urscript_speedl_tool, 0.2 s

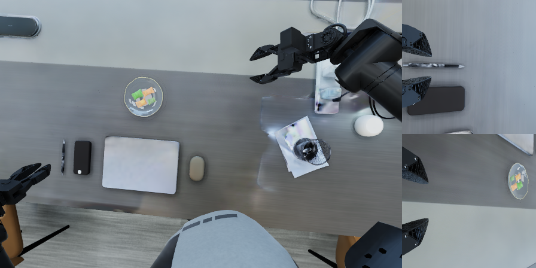R 134 704 210, -67 75 0, 0 0 100, 59. L -627 684 -137, 3 92 40, 100 -1 -7, 33. Camera 787, -6 100 -3, 100 6 0

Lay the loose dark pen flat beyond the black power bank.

speedl(in_tool([0.000, 0.000, 0.000, 0.00, 0.00, 0.00]), a=5) # right
rq_move(90) # right
speedl(in_tool([0.025, -0.001, -0.076, -0.01, 0.00, 0.00]), a=5) # left
rq_move(162) # left
